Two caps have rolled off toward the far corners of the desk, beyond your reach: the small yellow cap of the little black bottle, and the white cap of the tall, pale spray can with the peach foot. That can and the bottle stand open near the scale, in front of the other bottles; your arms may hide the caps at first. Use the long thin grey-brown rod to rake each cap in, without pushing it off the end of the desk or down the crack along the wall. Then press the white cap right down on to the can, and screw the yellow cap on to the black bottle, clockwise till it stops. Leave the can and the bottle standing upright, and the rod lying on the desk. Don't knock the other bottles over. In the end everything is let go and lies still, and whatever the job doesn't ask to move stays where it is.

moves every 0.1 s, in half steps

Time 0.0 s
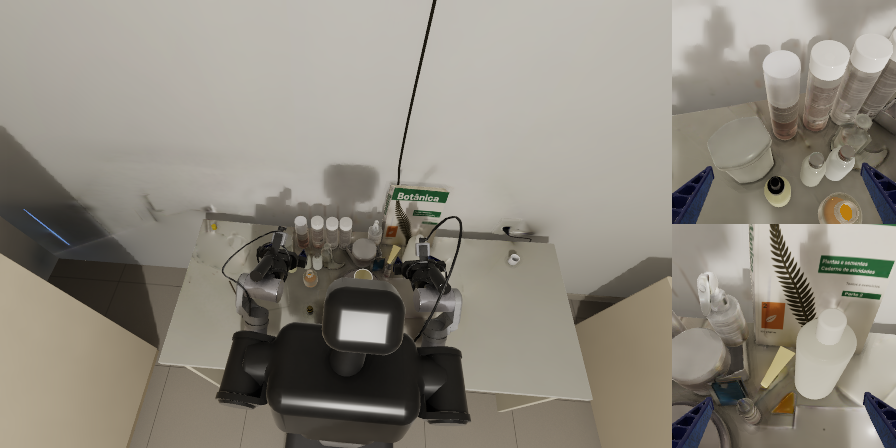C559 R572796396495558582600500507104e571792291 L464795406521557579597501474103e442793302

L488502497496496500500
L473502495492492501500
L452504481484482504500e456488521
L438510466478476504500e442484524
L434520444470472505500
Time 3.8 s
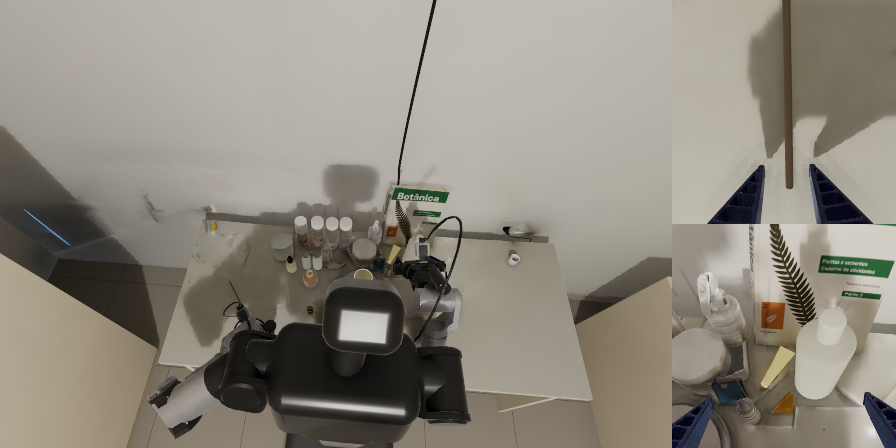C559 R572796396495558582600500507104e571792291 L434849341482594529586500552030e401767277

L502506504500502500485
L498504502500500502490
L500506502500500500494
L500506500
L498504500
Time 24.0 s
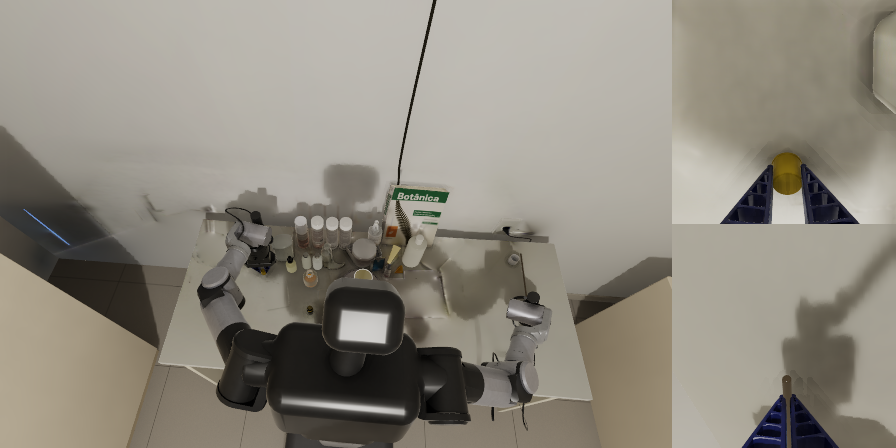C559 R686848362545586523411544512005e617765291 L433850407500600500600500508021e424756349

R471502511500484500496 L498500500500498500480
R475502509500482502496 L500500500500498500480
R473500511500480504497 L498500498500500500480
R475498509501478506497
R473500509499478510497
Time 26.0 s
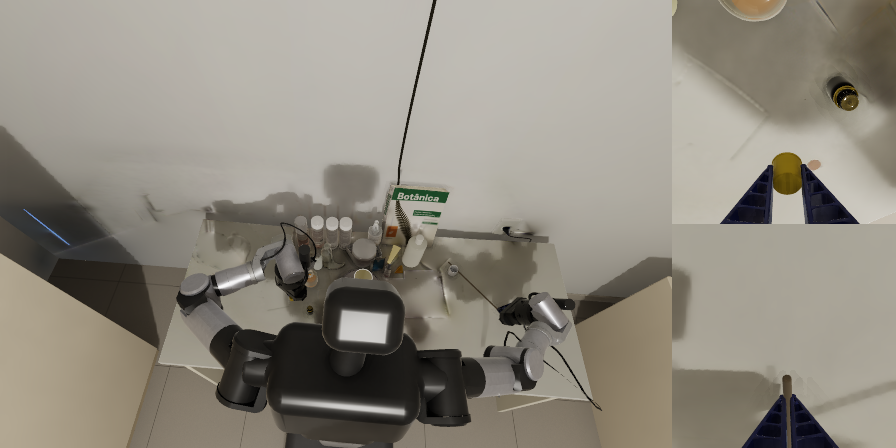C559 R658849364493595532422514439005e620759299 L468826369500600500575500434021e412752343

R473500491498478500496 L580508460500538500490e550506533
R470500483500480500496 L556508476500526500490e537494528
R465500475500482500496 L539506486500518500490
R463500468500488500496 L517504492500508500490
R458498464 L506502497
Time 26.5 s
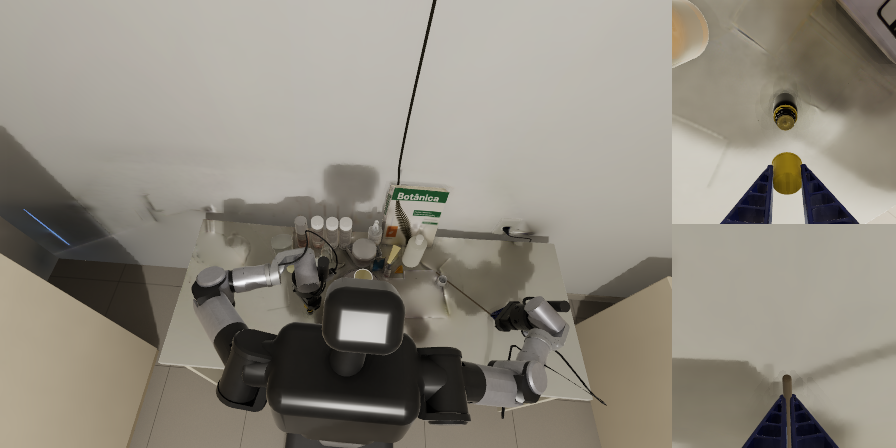C559 R650848358489595530430514430005e620761290 L479827364500600500563500422021e420753348

R463500468 Le499480508
R467500473 Le499478510
R485500491
R498500502
R505498512
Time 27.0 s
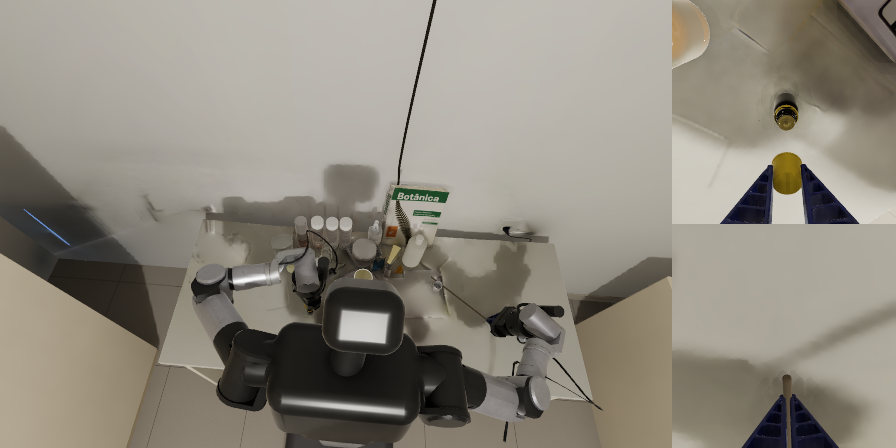C559 R646848355489595530431514429005e620762282 L479827364500600501563500422021e420751349

R509502511
R507500507 Le499484506
Le499484506
hold
hold
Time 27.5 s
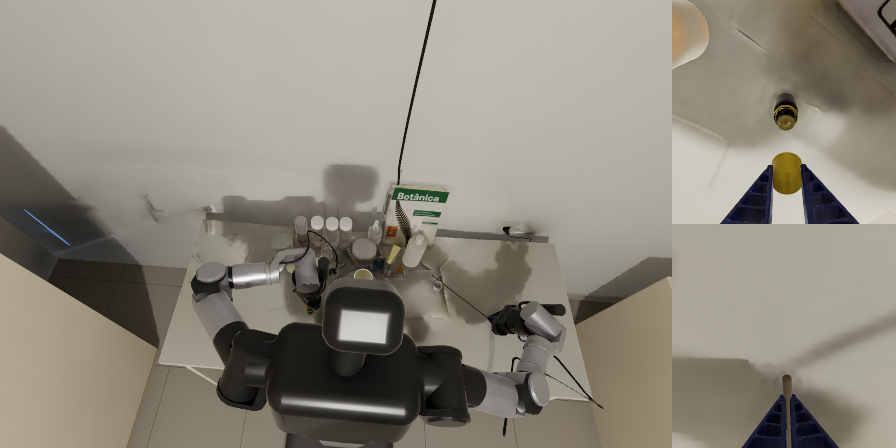C559 R647848356489595530431514429005e620762284 L479827364500600501563500422021e420749350

hold
hold
hold
hold
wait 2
R505500506499506506496 L504508504
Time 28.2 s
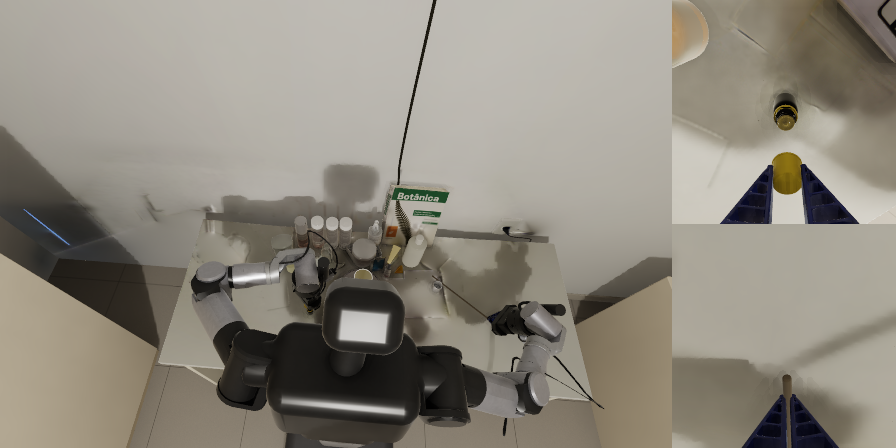C559 R647848356488595530430513429005e620762286 L479828364500600501563500422021e420749350

R511498511495512513497 L507516505
R513502513492520517496 L511528509
R513508513492524521497 L513536511
R507510507495514515497 L509538505
R500510502499506506497 L502534500
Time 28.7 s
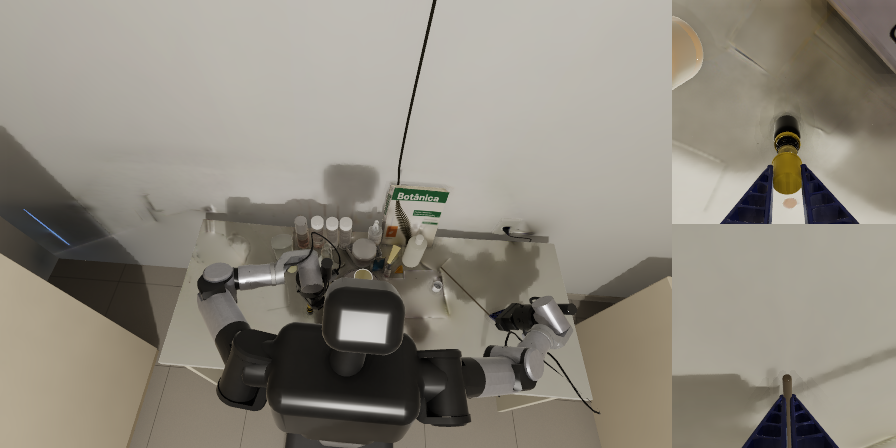C559 R650849358480594527421501439005e620759300 L482835367500600501563501422021e423752350

R498508498 L498528498
R496506500 L500524498
R498502502500500500514 L500518498
L500514496
R498496500500500500507 L500508498
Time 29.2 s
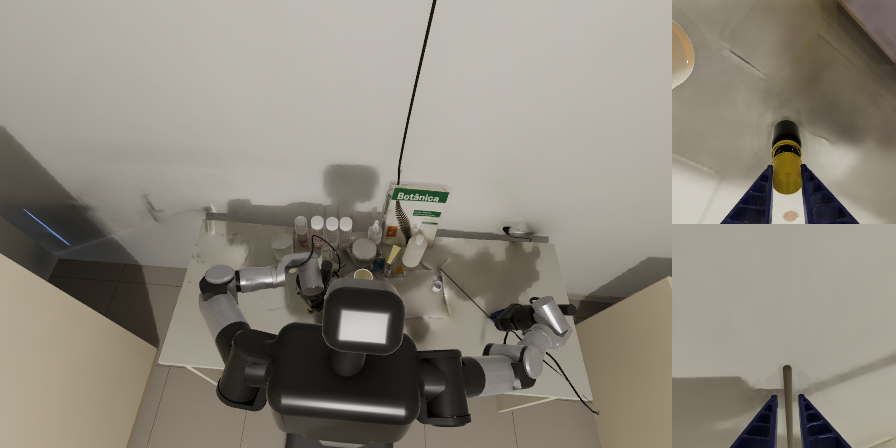C559 R650850358479594527421500439016e620759301 L482839367500600501563501422021e423754350

R500492500 L500504498
R496474504500494498506
R493458507500490498508
R477444514498468496509
R466438522495452492505
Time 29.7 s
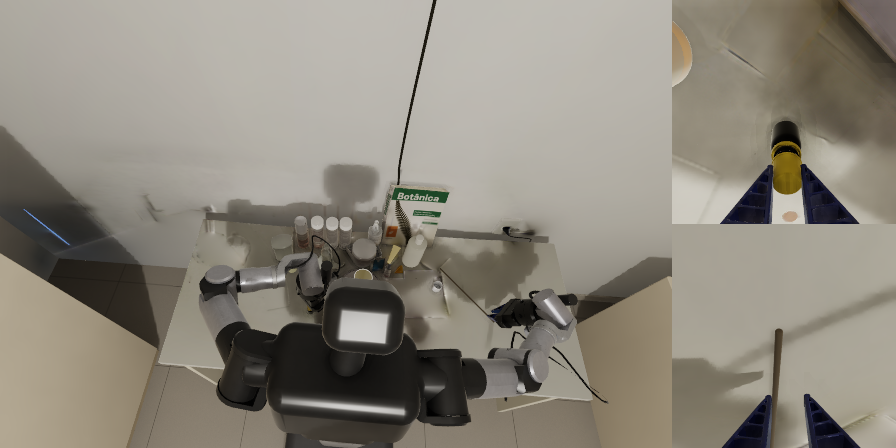C559 R646841359477595522431500428025e621757299 L482839366500600501563500422021e424754350

R448442539495430488509
R434450545493414487507
R425460554496408484510
R421468554498406482507
R413482553500406482510
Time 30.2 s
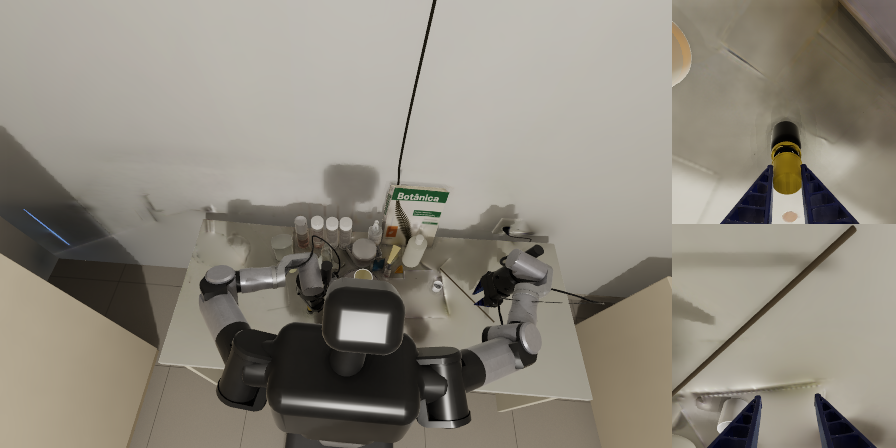C559 R629831370482598500502501400040e618752314 L482839366500600501563500422021e424755350

R413486557502404484507
R413496555506404483510
R413502559509406485507
R422508548509418487508
R434508543509430491505
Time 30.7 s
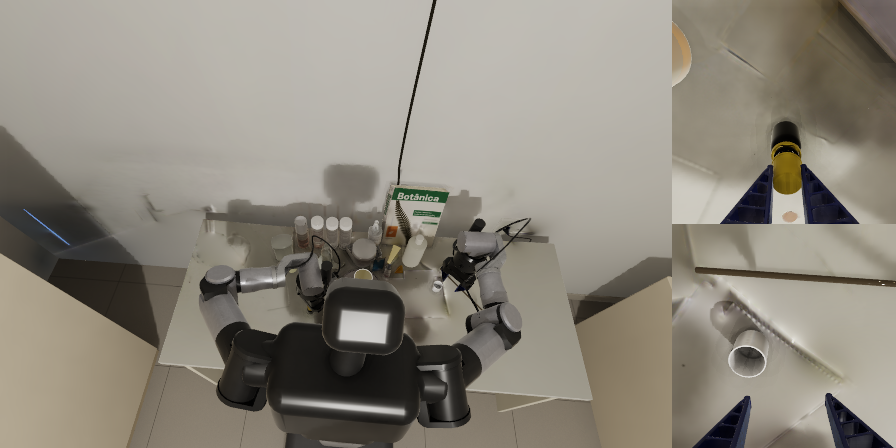C559 R610831383497600497573500432053e610754325 L482839366500600501563500422021e424755350

R455508531507450493500
R468506521506468495500
R485504510504484498500
R493502507
R496500502
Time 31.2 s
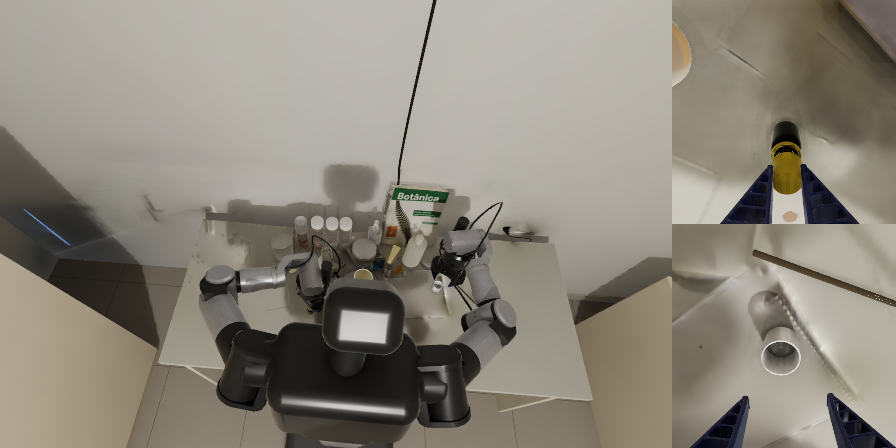C559 R605832386500600500585500448055e608755327 L482839366500600501563500422021e424755350

hold
hold
hold
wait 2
R498516504
R499532508
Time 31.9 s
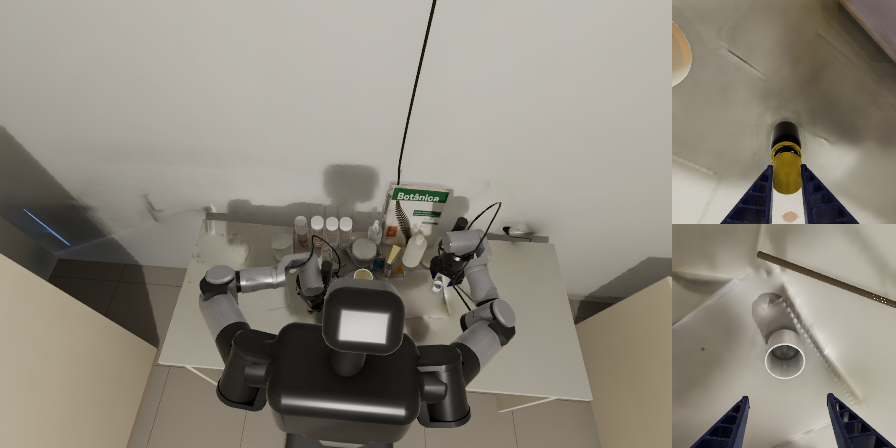C559 R604834387500600501586501449055e607755327 L482839366500600501563500422021e424754350

R501550506 L500498500500500500514
R503558506 L500496500
R502552502 L500480500500500500511
R502542500 L500466500
R502524500 L503440506503500488500
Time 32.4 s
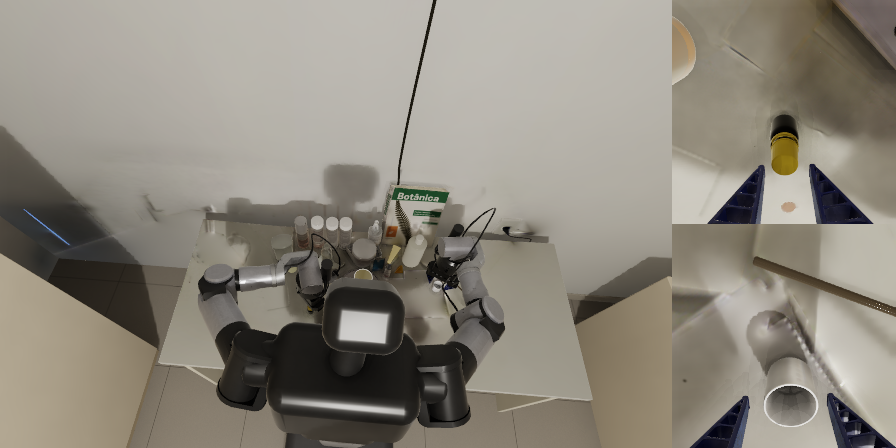C559 R603846388500600501586501449055e602759329 L482834366502600500563499422033e421752349

R502512498 L504420504504500478500
R504504502500500500460 L509400505506502461507
R504502500500500500460 L516390502509504447507
R502500500500500500460 L515380509510502435509
R502500500500500500468 L521376506511502425505e396448388
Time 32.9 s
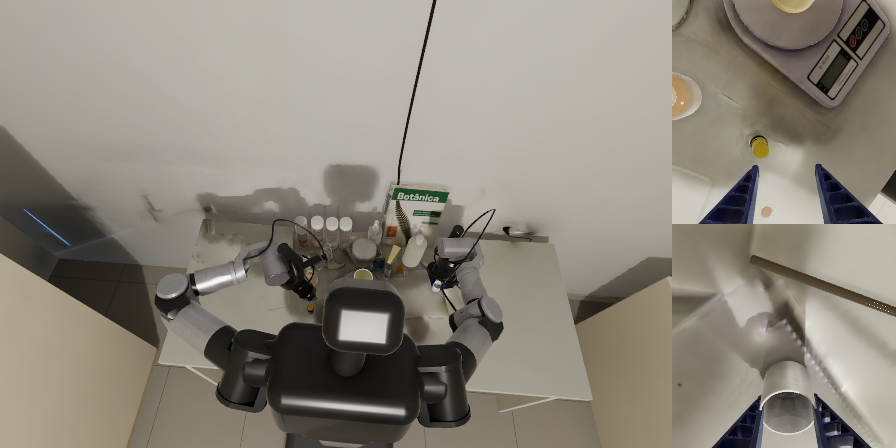C559 R604848388500600500586501449033e601759330 L486807367547588505554476420042e400740336

R502500502500500500468 L523378514510498423507e421464389
R502500500500500500468 L529382513508500423505
L539392526509498425507
L547402531507496425505
R500490500 L553424527503498431506
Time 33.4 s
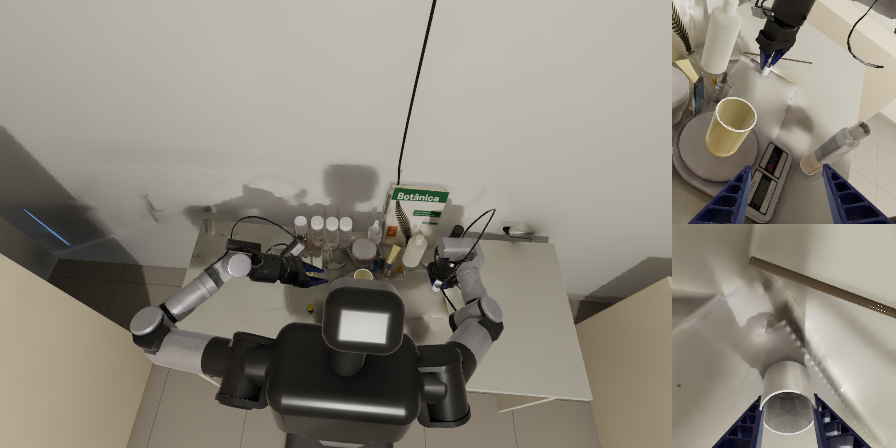C559 R604847388500600500586500449033e602759330 L498777372593536509526453416052e391745317

R500482500 L553442527502500441500
R496460500498500504490 L542464520502500460500
R494442501499500508490 L532480515501500474500
R486414505502502520490 L517490508501502488500e526538501
R474396503501502532490 L506496501e514520499
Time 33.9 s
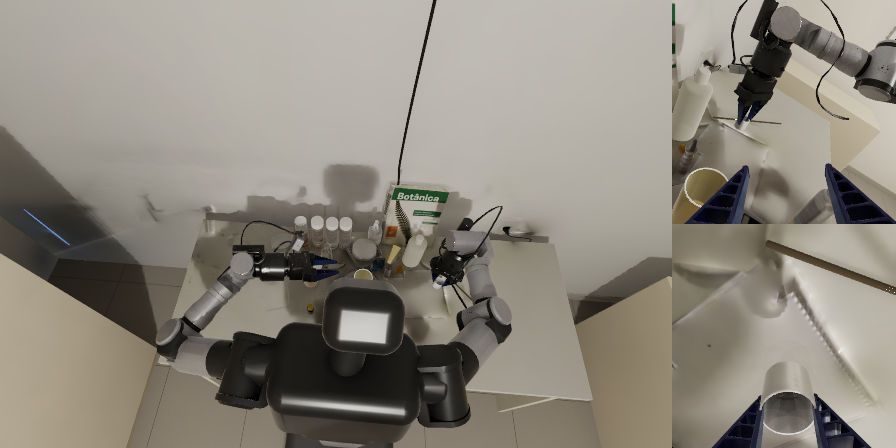C559 R601833387489599499585509448033e606755329 L506771375599509509512449415054e400764316

R464384502502502544490 L500496502
R454380501501502554490
R447384495500504558490
R437388494500504558490
R427396493500504558490
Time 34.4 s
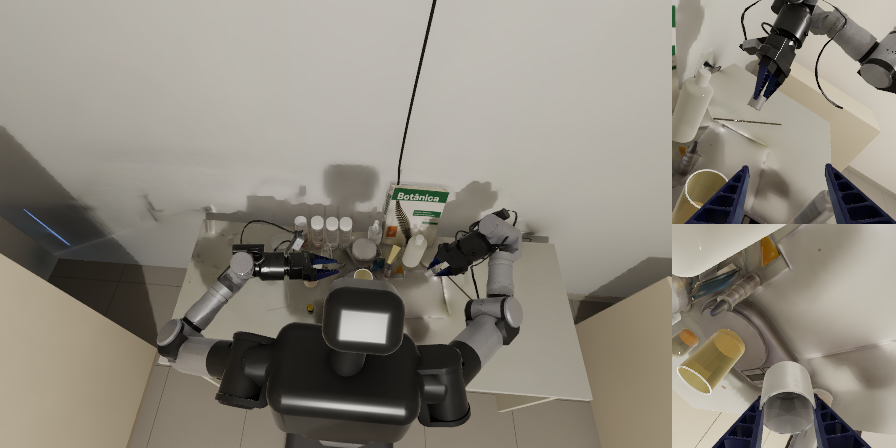C559 R586804385443582499569548447034e610748329 L506770375599509509512449415054e400764316

R419402492502504558490e513494491
R406414489500504558490e512512479
R408428483499502554490
R394434483502502556490
R390440483502502558490
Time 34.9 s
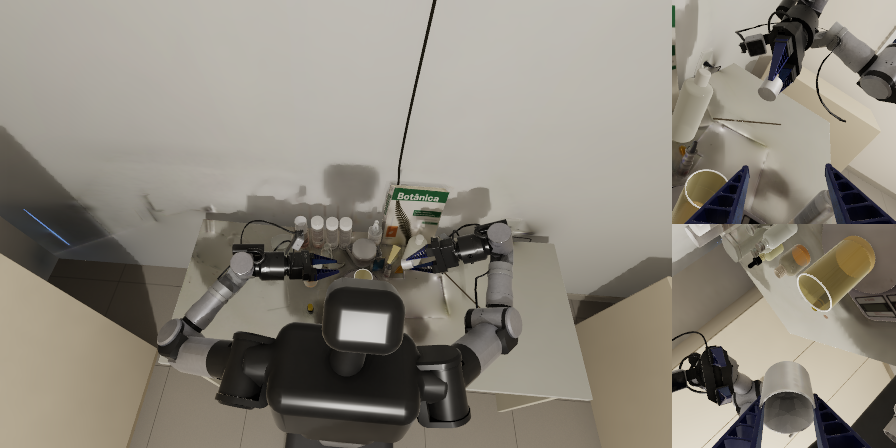C559 R561783382409541502533577445034e609756324 L507770375599509508512449415054e400764316

R384452482502502558490
R382458482502502558490e468572463
R379466478502502558490e454574464
R377480476502500556490
R389484479503500552490
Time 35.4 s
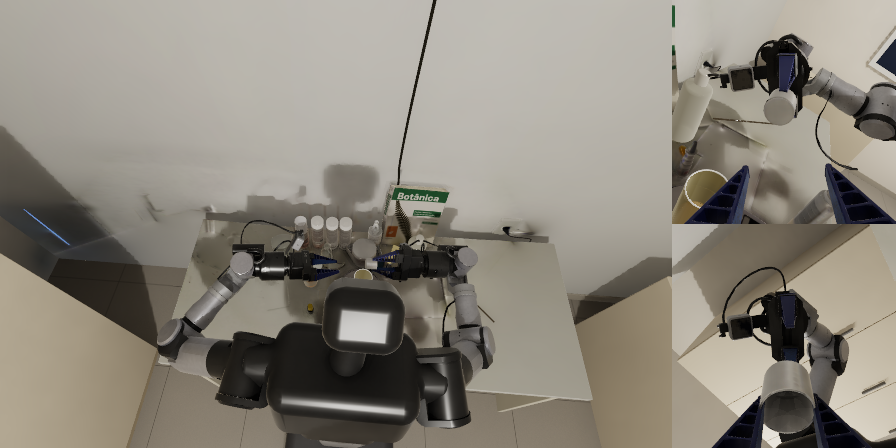C559 R530773378401490504489584447034e597775316 L507770375599509508512449415054e400764316

R406486485502502544490 Le506508495
R435492490501502532490 Le506510495
R457498492500500522490
R484500500499500510490
R494500499
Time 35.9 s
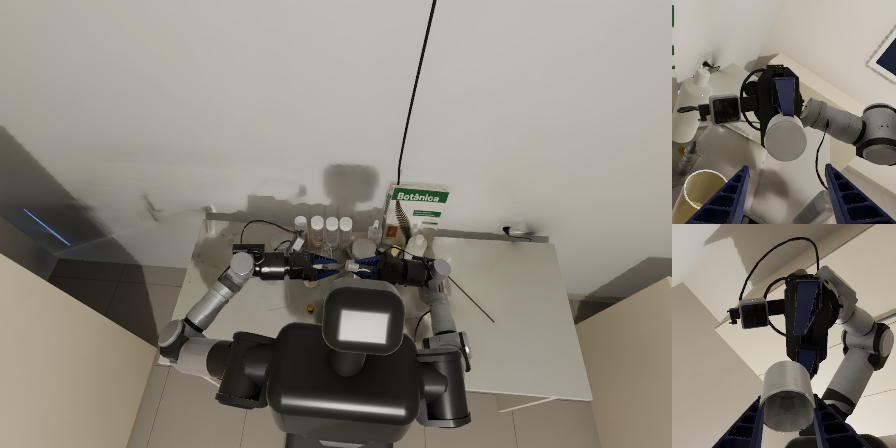C559 R517772376405469505472580448034e585782314 L507770375599509508512449415054e401765316

R502500502
R502498500
hold
hold
L508498503
L519498504
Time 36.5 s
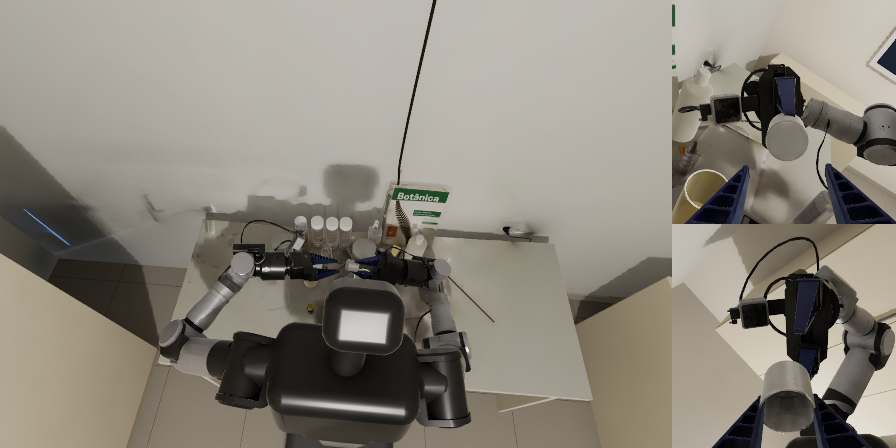C559 R517772376405469505471580447034e585782314 L507771376599509509512449415054e402766317

L533496507
L543496506
L538498502
L532502499
L524504498
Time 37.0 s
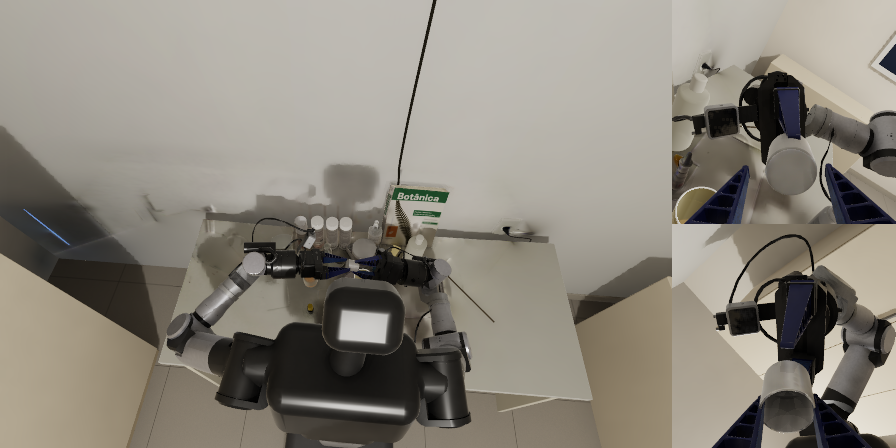C559 R517772376405469505471580447034e585782314 L515771377599509509512449415054e405767321

L520502498
L512500499
L506498497
L504498500500500500460
L504500500500500500460
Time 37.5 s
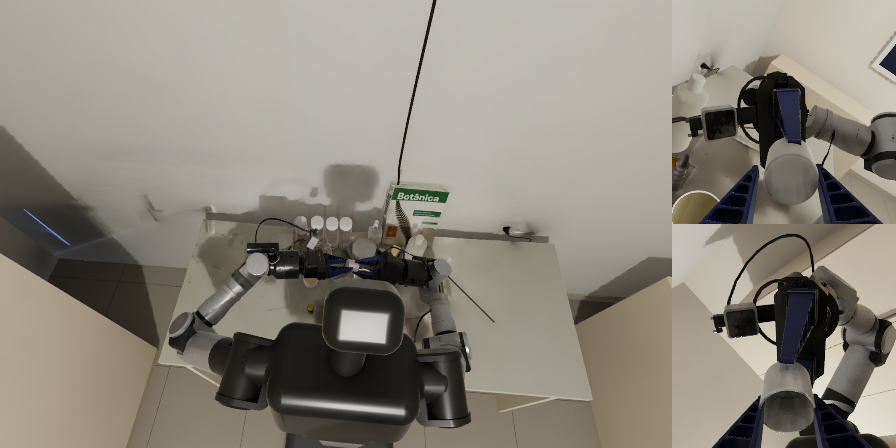C559 R517772376405469505471580448034e585782314 L517771377599509509512448415038e406768322

L504498498500500500460
L502500500502500500466
L500500500502500500466
L500500500500500500466
R498500500
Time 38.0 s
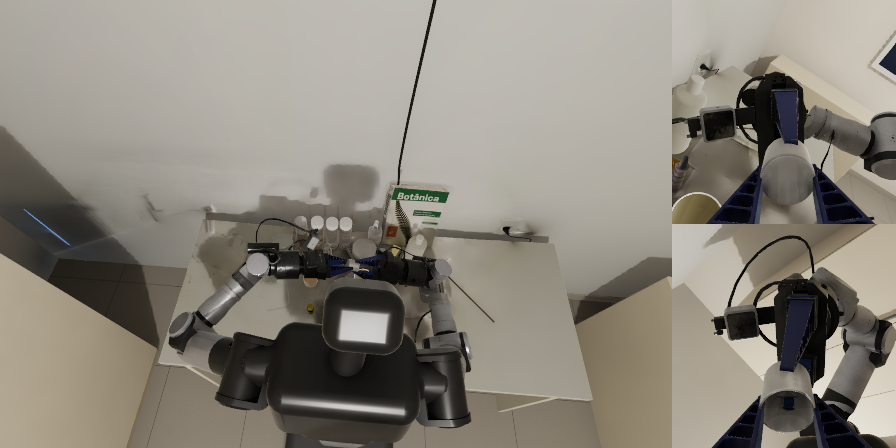C559 R517772376405469505471580448034e585782314 L518771377599509509512449415034e406768322

hold
R500502500500500500507
R502502500
R514506499500500500516
R528510499500500500516
R551516507495504488515e545484491 L505500491501504506490
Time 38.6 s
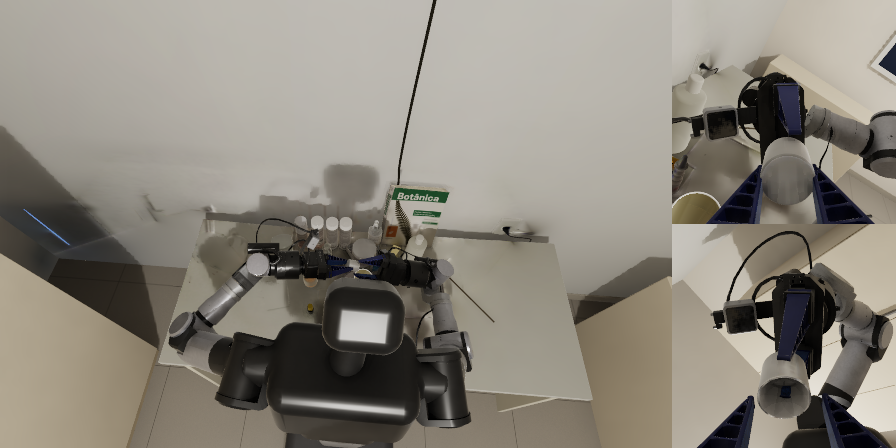C559 R521773375405470504472580447049e588781314 L518771376599510508512448415034e406766323

R563518512490508479506e563478484 L510500483501508514490
R570518515480512462500 L524498459507520527490
R572516519473514448500 L534500442510530539490
R581510522469516433500 L548504421517542553490
R579508526462518423500 L555510408523550564490
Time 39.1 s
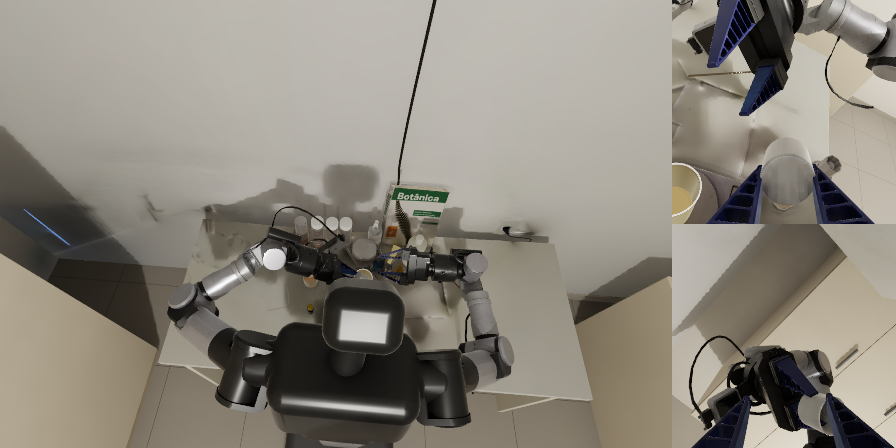C559 R540777380403517517499570428053e609768309 L526774363589544488508458410034e410751340

R577504526458518422494 L555518404529552565490
R575504527456518424494 L555528408534552563490e643432606
R577506528452518426494 L550546413540552558490e665440584
R577508528451516429500e489400588 L548552421544552554490
R571508531456516440500e467424592 L536556436541544548490
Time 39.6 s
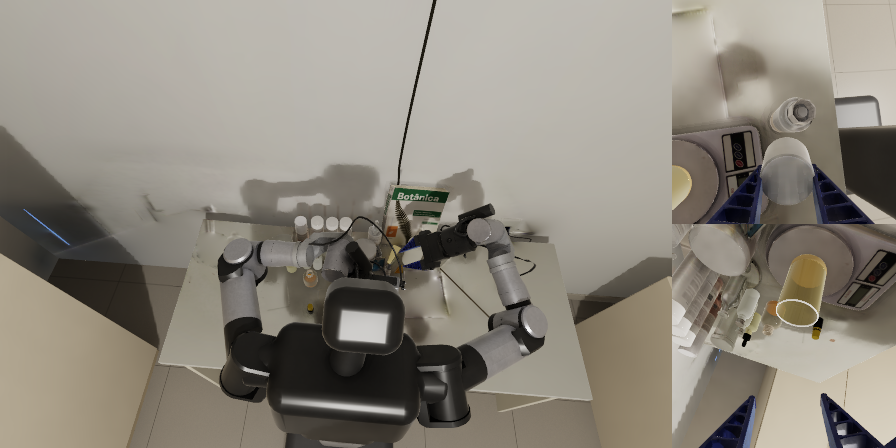C559 R560780386439579506520523405046e619740321 L539784342544588480480488403034e445734362

R557502528461514452500 L531552449538538540490
R542504520470512465500 L517542468527526527490
R526500516482508478500 L510528479518518518490
R515502509491506491500 L504514496509508509490
R505500508e500484502 L502504498
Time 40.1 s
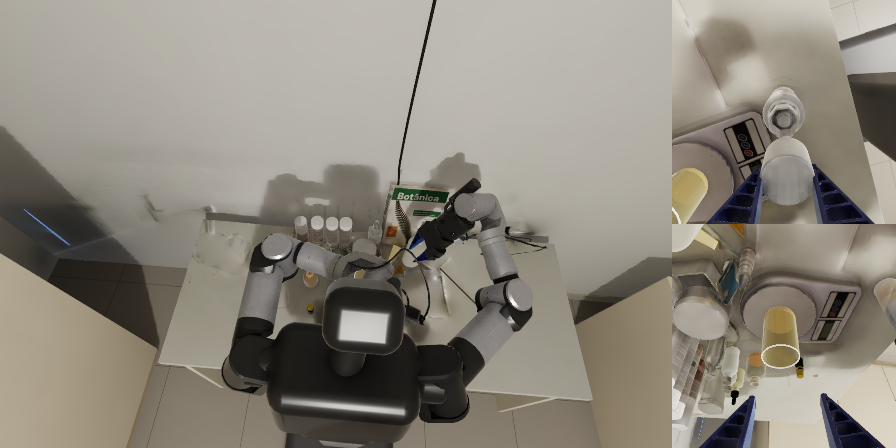C559 R567781388458590493516499401046e611731333 L542792335525596490464500407034e467728362

R505500506e504488498
R507498505
R505498506
R504498504
R502500502
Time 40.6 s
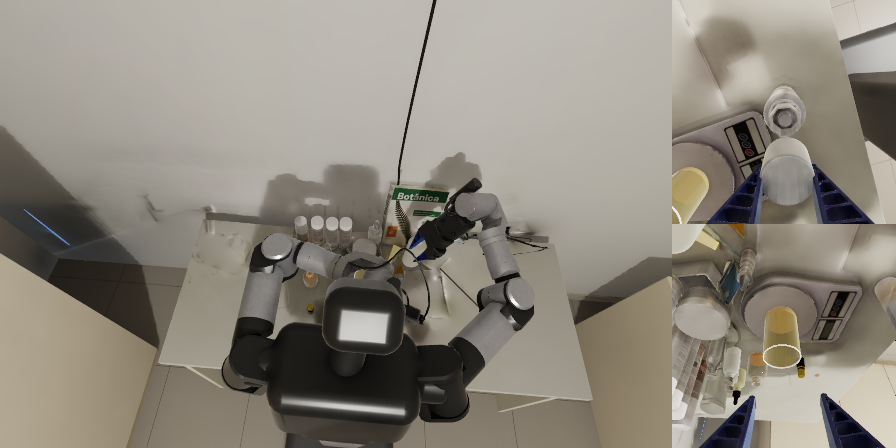C559 R568781389458590493515500401046e611730333 L542792335524597491464500407034e467728362

R502500502
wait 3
L506502497
L512506497
L521512492
L529516489
L525520489
